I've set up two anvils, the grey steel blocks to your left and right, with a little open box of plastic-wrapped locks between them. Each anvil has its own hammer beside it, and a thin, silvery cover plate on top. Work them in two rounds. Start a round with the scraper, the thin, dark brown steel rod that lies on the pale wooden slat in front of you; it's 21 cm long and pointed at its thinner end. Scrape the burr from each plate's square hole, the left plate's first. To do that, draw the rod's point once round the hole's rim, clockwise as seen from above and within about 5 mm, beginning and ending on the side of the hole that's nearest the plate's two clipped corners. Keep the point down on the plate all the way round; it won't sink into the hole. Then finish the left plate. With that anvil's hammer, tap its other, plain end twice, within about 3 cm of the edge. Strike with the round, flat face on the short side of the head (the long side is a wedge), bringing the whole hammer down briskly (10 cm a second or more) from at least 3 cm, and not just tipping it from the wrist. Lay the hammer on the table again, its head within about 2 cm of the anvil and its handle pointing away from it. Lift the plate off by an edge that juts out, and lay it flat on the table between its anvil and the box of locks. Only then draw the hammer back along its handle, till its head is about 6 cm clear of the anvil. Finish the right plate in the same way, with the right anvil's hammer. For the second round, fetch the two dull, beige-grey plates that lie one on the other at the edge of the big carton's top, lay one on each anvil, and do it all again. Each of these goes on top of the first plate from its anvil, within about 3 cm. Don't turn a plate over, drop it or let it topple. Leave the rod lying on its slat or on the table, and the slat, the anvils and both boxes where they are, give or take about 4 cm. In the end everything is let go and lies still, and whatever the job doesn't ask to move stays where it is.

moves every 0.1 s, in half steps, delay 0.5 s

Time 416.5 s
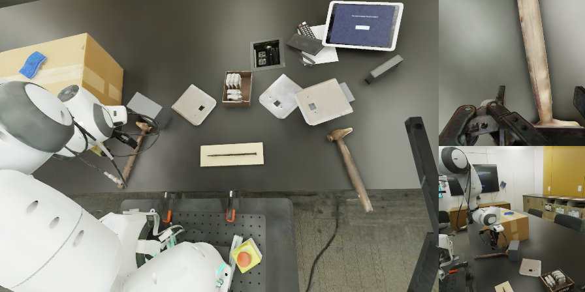C570 R362717326497600492412501547076e407562273

R486540531511494499500
R486530530511494499500
R485526527508496500500
R485524527508496500500
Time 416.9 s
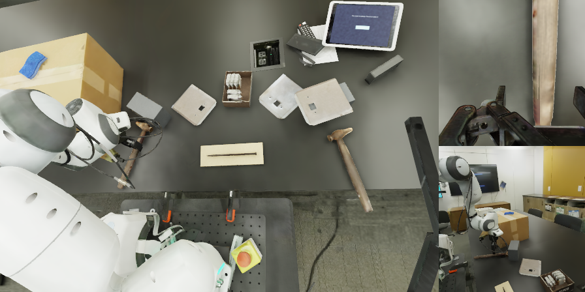C570 R361727325500600495408501538076e403569275

R485524527508496500500
R487522526508496500500
R487522526508496500500
R487524526508496500500
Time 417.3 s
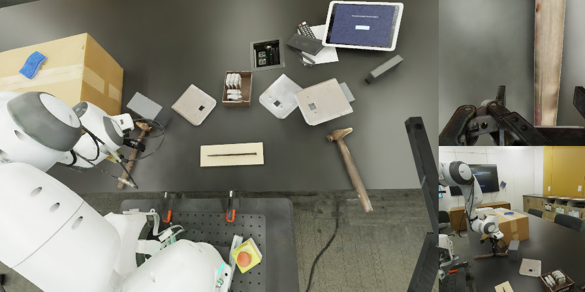C570 R361732326500600496407501537076e401573277

R487520526508496500500
R487516526508496500500
R487512526508496500500
R487508526508496500500
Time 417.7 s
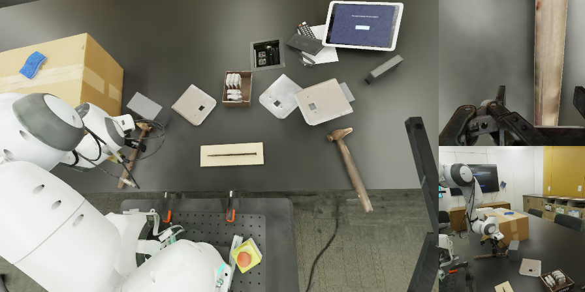C570 R361734326500600496407502537076e401575277

R489506520508496500500
R493504513506498500500
R497502505
R498500500
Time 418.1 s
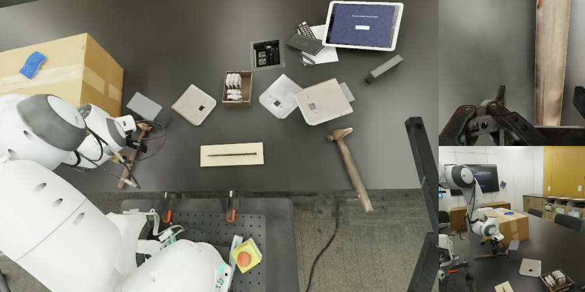C570 R361736327500600497407501537076e400577278

hold
hold
hold
hold
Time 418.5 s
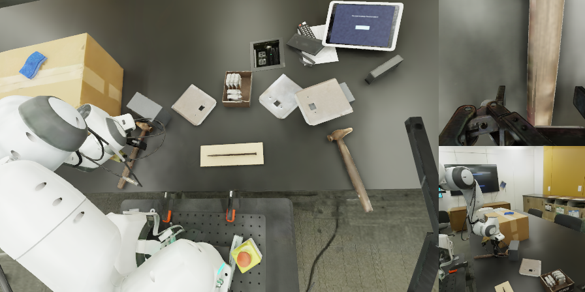C570 R360737329500600500406500534076e399578277

hold
hold
hold
hold
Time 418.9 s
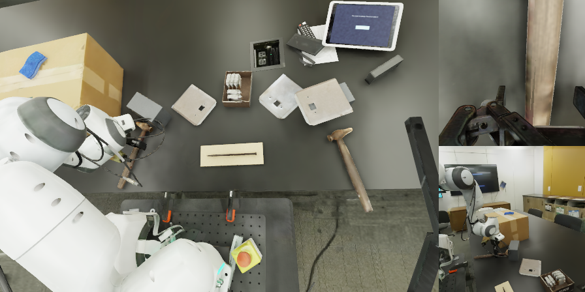C570 R360737329500600500406500535076e399579277

hold
hold
hold
hold
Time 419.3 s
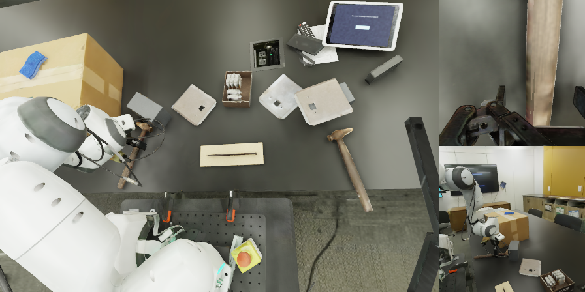C570 R360737329500600500407500536076e399579277

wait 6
R502498499500500500460
R500498498500500500460
R500498498500500500460
R500498500500500500460
R500498500500500500460
R500498500500500500460
R500500500500500500464
R500500500500500500471
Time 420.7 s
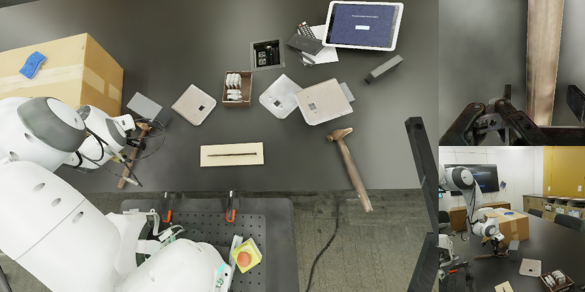C570 R360737329500600500407500536055e399578277

R500500500500500500471
R500500500500500500471
hold
hold
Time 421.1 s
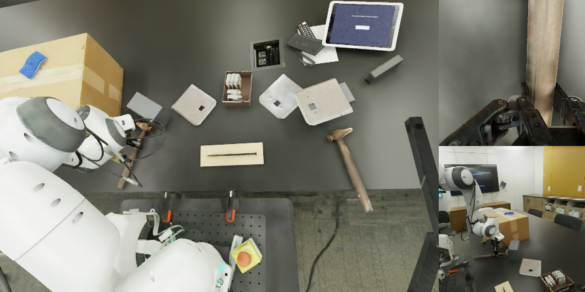C570 R360737329500600500407500536030e399578277

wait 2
R496478491
R494454482
R485456461
R479460451
R480470456
R484482459
R488490468
R490492475
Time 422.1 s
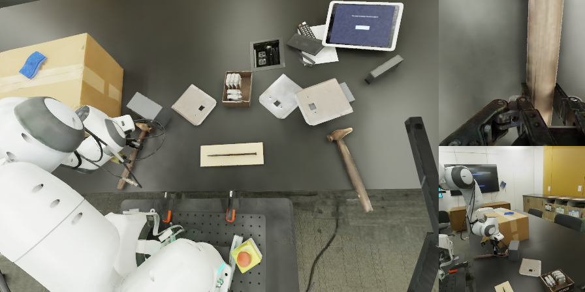C570 R359734326500600500406500535030e398576275

R491490487
R493494496
R493498502
R493504504
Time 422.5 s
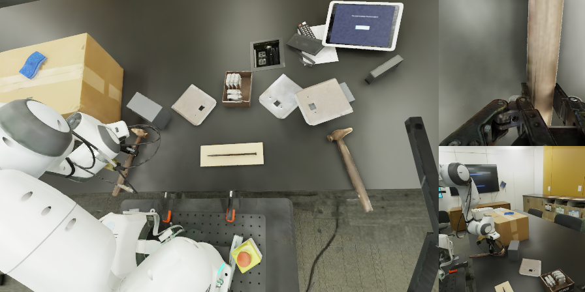C570 R357734318501600500406501535030e397573273

R493504504
R492510506
R490516506
R490516508
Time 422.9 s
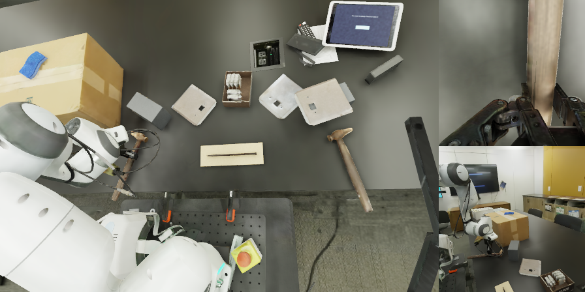C570 R356734316501600499406501535030e396573272

R489514510
R489510512
R486506513
R486504513
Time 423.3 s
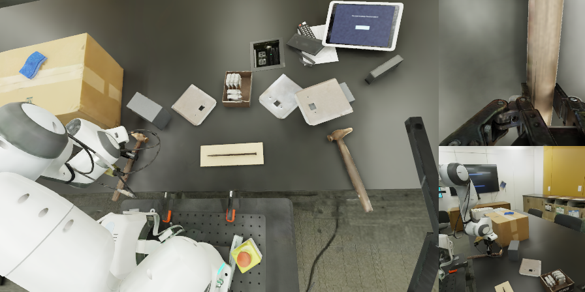C570 R357735315501600499406501535030e396574272

R486504513
R489504510
R494506507
R498504501
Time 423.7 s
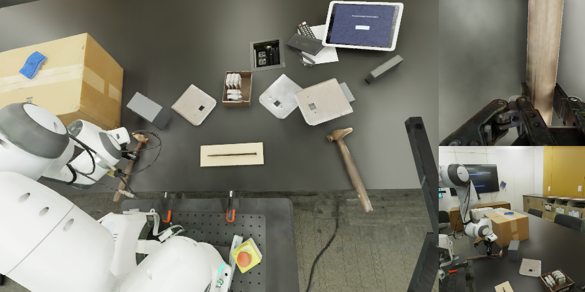C570 R357736315501600500406501535030e395574272

hold
hold
hold
hold
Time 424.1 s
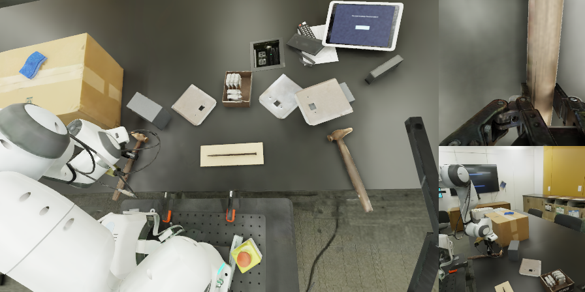C570 R355736317500600500406500535030e395575272

hold
hold
hold
hold
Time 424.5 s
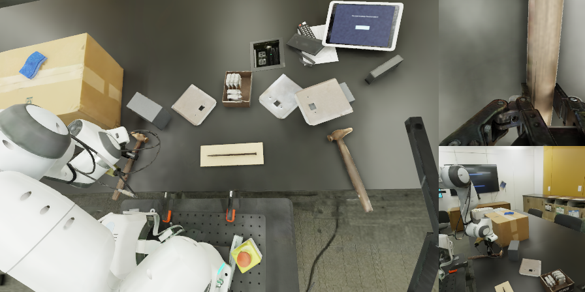C570 R355737317500600500407500536030e395576272

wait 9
R502498500498498500525
R502498500498498500525
R502498499498498500525
R503500497498500500517
R508506494498500500508
R509510490
R508510492
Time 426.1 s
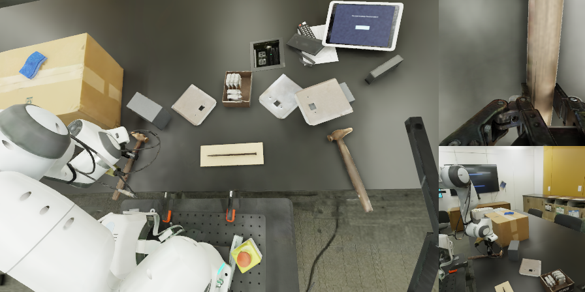C570 R355736317500600501406499535042e395575272

R505508495
R502506499
R500504502
R498504501
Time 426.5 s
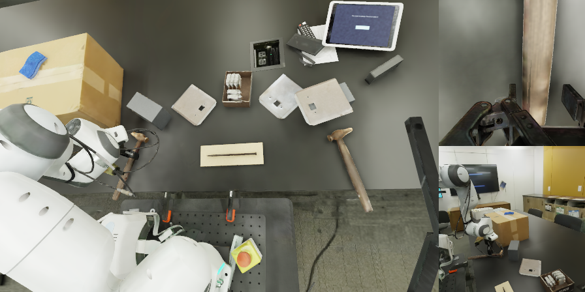C570 R355735317500600501406499535054e395575272

R498504501
R498464500498500500522
R498422500498500500522
R521388499494494500520
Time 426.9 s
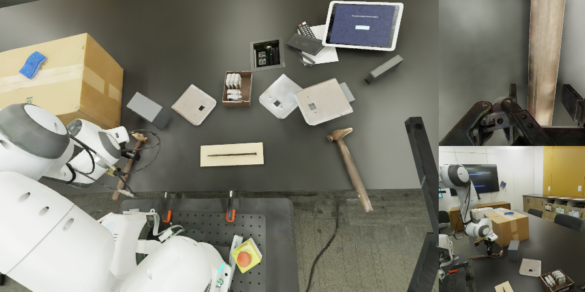C570 R356736317500600500406500535054e395575272

R547362495490490499511
R576378493488490499500
R595400491488490497500
R596430487488490497500
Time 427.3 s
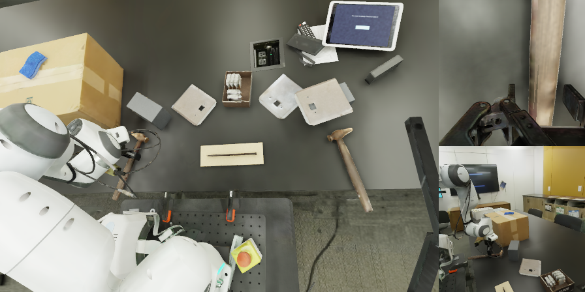C570 R355733317500600500406500535070e398571272

R595452485491490496500
R593464485491490496500
R568472486495492497500
R569474489495492497500
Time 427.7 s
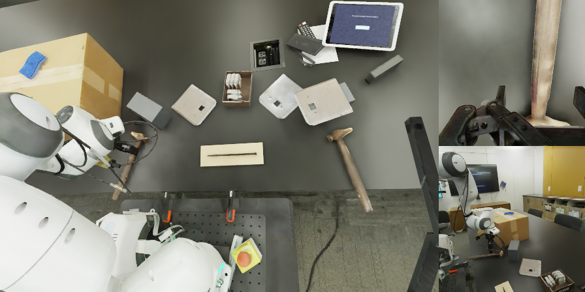C570 R363719319500600495405502531077e404562271

R575474490495490497500
R587476491493490496500
R597476494492490498500
R602478495492492498500
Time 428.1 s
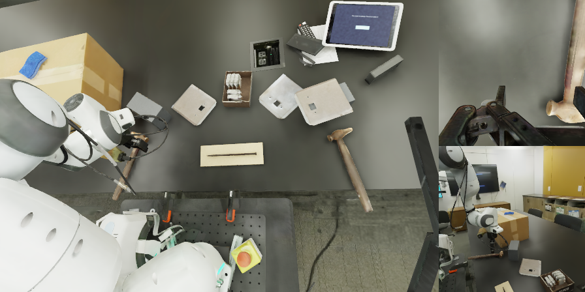C570 R377714318502599490404505527077e412555271

R600478495494492499500
R599480492495492497500
R597482492495490497500
R597482492495490497500
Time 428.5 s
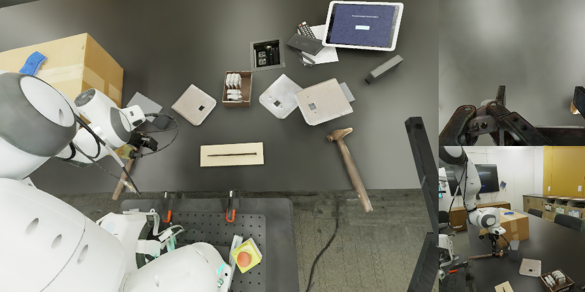C570 R390713318504599485403507523077e419552272

R599484492494490499500
R601484493494492499500
R603484493494492499500
R603486493496492499500
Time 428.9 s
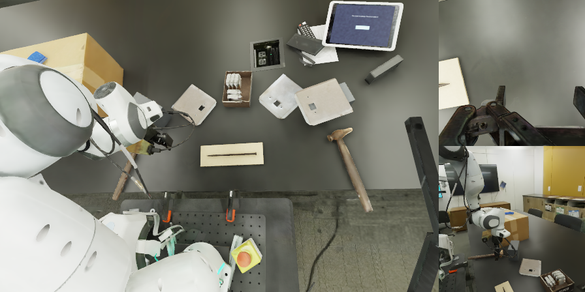C570 R405712317504598481402508520077e426550273

R603486493496492499500
R601486491496492499500
R601486491496492499500
R601486493496492499500
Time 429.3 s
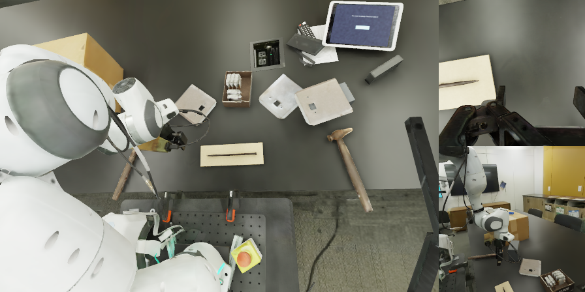C570 R419712316504597478402508516077e432549274

R601486493496492499500
R600486495496492499500
R600486495498492501500
R600486495498492501500
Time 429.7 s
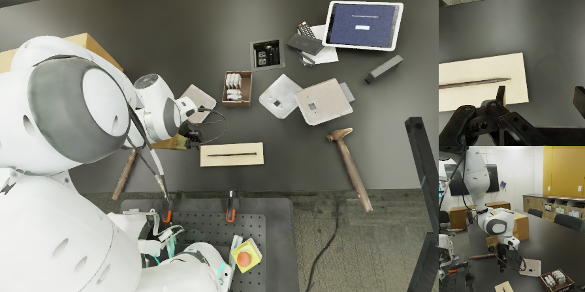C570 R434712315503597475401507513077e439548274

R600488495498492501500
R602488495498492500500
R601488499498492500500
R601488501500492500500
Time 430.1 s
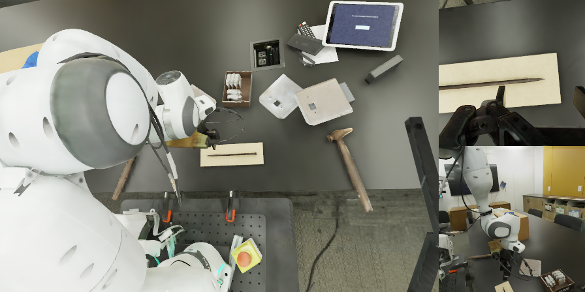C570 R449712314502596473401506511077e445548275

R602488505500492500500
R604490506500492500500
R603490508500490500500
R603492508500490500500
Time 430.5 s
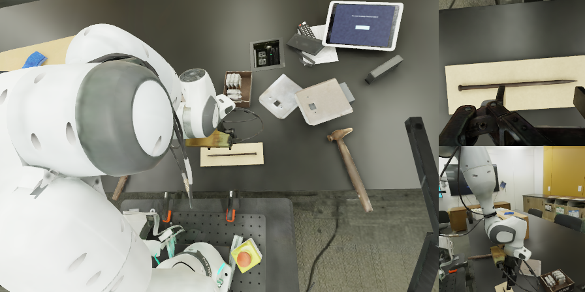C570 R462712312501596472400504508077e451548275

R605494508498492500500
R605496508498492500500
R607500511499492498500
R607504511500490498500
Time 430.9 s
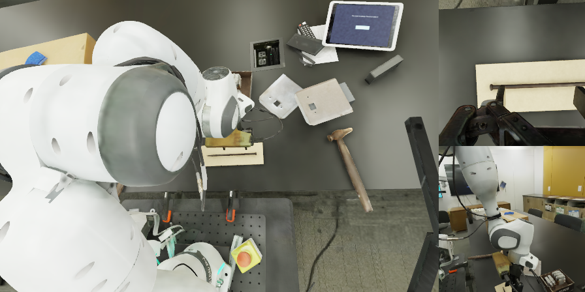C570 R476711312500596472400502505077e457548274

R607504509500490498500
R609504509500490498500
R610504507499492498500
R612504508499492496500
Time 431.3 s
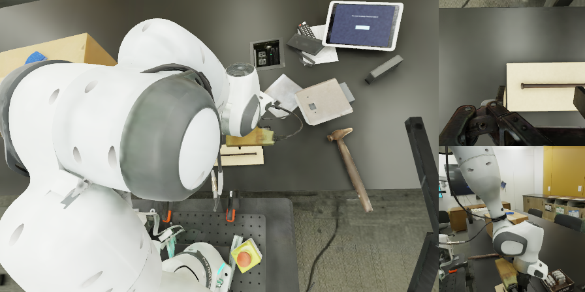C570 R492709311499596472400500502077e464548273

R612504508499492496500
R610504507499490496500
R610504507499490496500
R612504506499490496500
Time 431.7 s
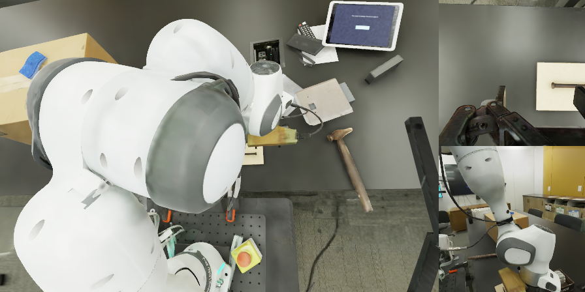C570 R505709311499596473400499499077e470550272

R612504506499490498500
R613506504499490498500
R614506505499490496500
R615508503501490496500
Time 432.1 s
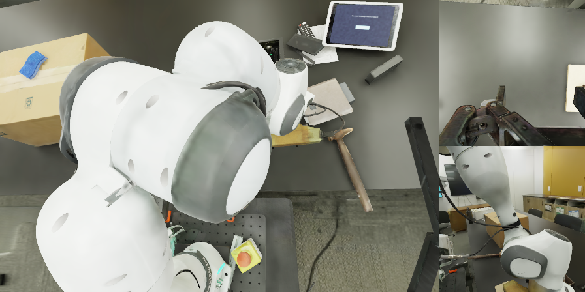C570 R521708311500597474400498495077e476552272

R613510502501490496500
R614512500499490498500
R612514500499490498500
R611520502500488498500
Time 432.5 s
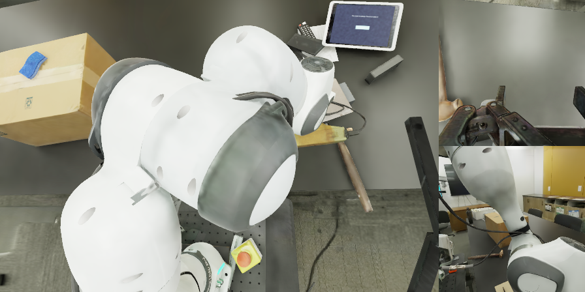C570 R536708310500597475400498492077e482555271

R611524502502488500500
R606536498501488502500
R601544499503490505500
R591560499504490507500
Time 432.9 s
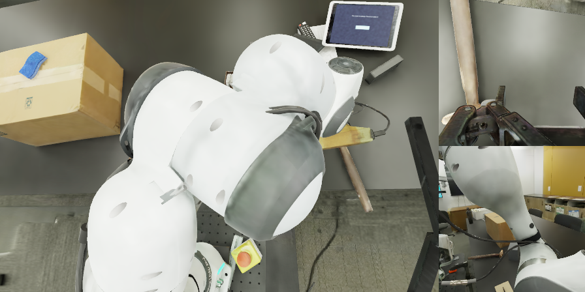C570 R551709308501597477401498488077e489560270

R581574498508492510500
R560584501506494508500
R543586503505496505500
R527572509
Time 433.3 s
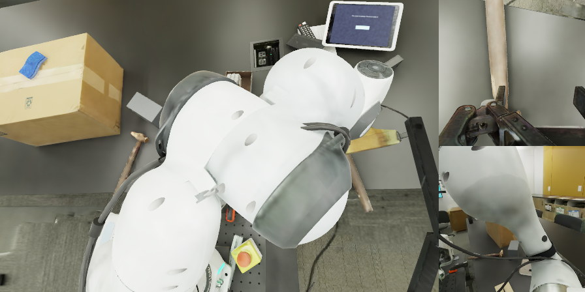C570 R564712305500597478402495482077e497567268

R519562515
R516550519
R516542517
R519530515
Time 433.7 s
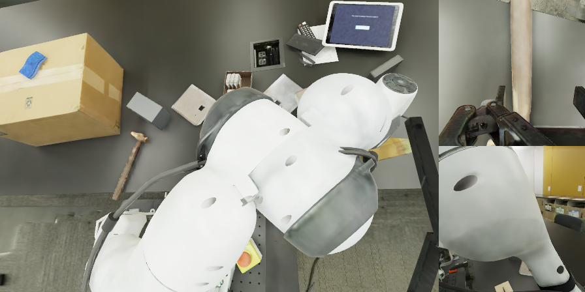C570 R572723301495598480403491479077e504575267

R519526515505500495500
R519524515505500495500
R519526515505500495500
R519524515505500495500
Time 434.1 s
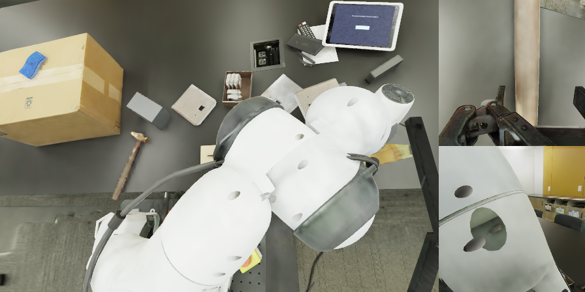C570 R571729301494598479403489479077e506581267

R519526515505500495500
R519528515506500493500
R519524515506500493500
R519520515506500493500
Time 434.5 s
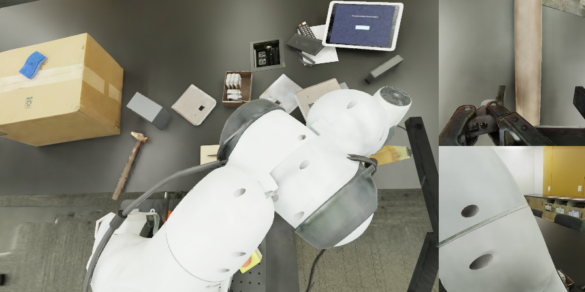C570 R571732300493597479403489479077e507583268

R519514515505500495500
R518510517505500495500
R518508517505500495500
R518508517505500495500
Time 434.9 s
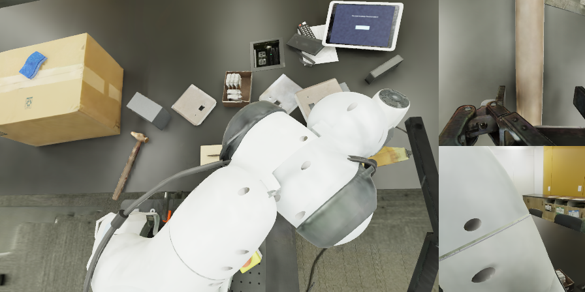C570 R571734300493597479403488479077e507585268

R515508514505500495500
R510508509
R505506503
R501502502
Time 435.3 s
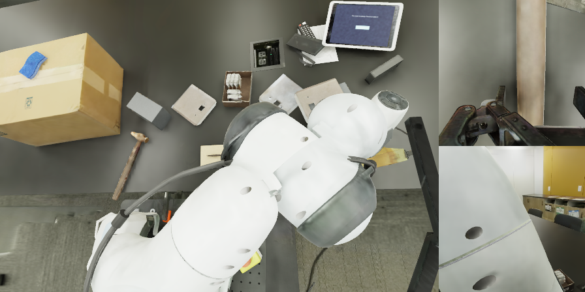C570 R572735301494598479403489479077e508586268

hold
hold
hold
hold
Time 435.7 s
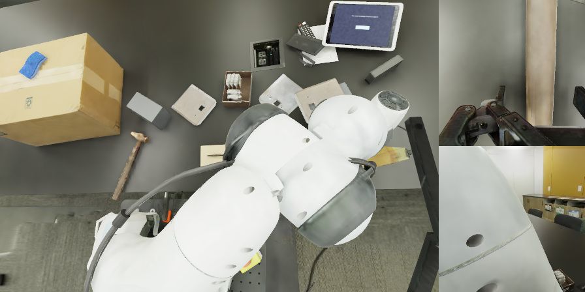C570 R573736302495598481403491478077e508587268

R499498498
R499498498
R499498498
R499498498
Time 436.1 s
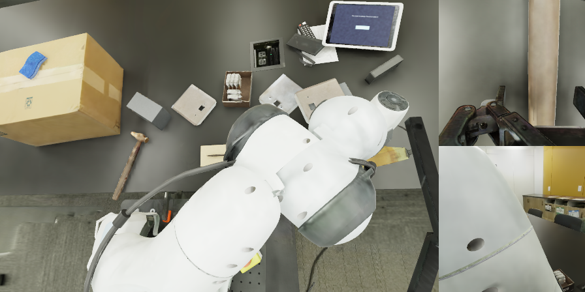C570 R574736302496598482403492478077e508588268

R499498498
R499498498
R499498498
R499498498
R499498498
R499498498
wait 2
R498498500498500500460
R498498500498500500460
R498498500498500500460
R498498500498500500460
R498498500498500500460
R498498500498500500460
R498498500498500500464
R498496500498500500470
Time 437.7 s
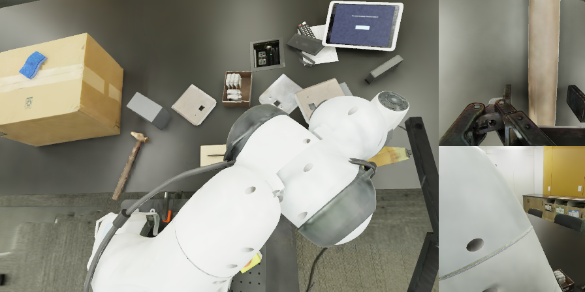C570 R574736302496598482403492478051e508588268

R498496500498500500470
R498496500498500500470
R498496500
R500496498
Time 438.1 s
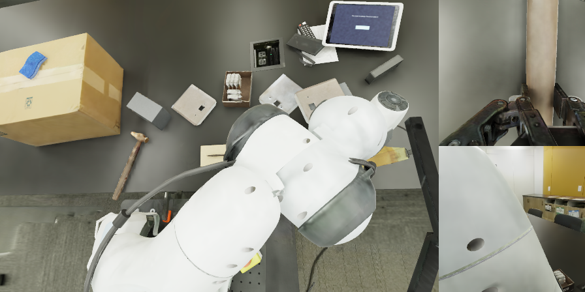C570 R573736302495598481403491478030e508588268

R500496498
hold
R500468500
R500440502
R498414500494494500490
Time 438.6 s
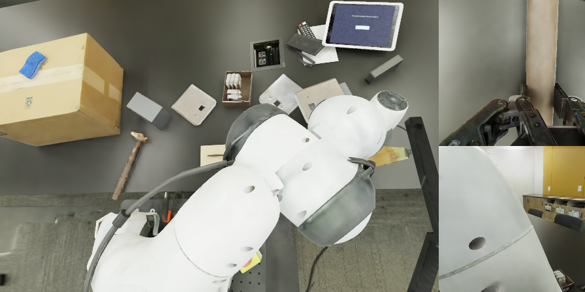C570 R573736302496598481403491478030e508587268

R496396493489486501490
R492394483479474501490
R488402474471466499490
R486408467466460495490
R485412463465458493490
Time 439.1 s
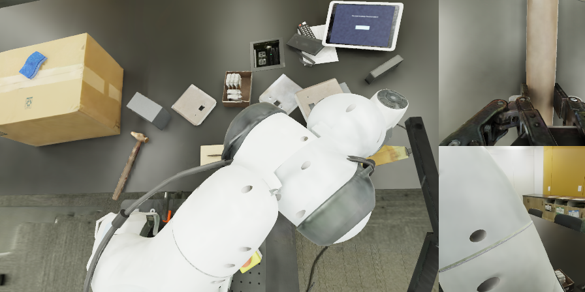C570 R573731303496598480403491477030e506583268

R487410462464458487490
R489404462465460483490
R489398462469464478490
R488392466472466474490
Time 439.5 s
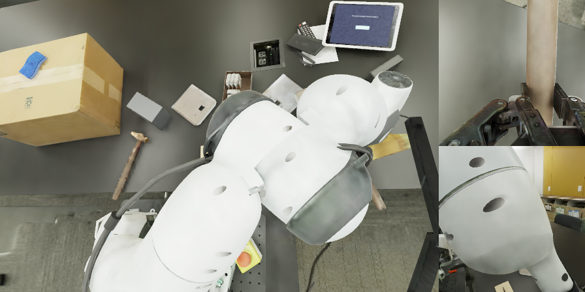C570 R572719301500595469406490467030e501576270

R487390472474468471490
R487390478479468468490
R485394488486466465490
R483400496492464465490
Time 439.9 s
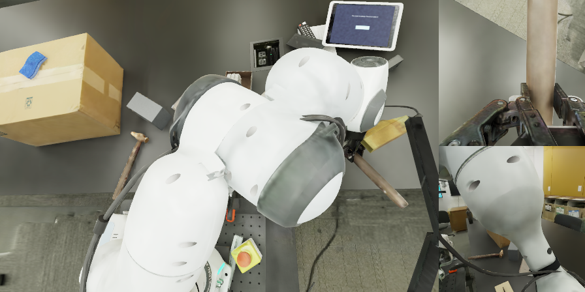C570 R571705296519586452415490449030e490567274

R478412507503460466490
R473424516508460467490
R466438526518460471490
R464448534523460475490
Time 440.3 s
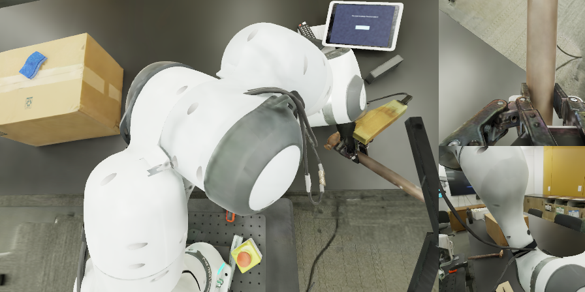C570 R570692294538576447422496438030e479558275

R466462545530460479490
R468472552534462482490
R479482559539466485490
R492488564540468488490
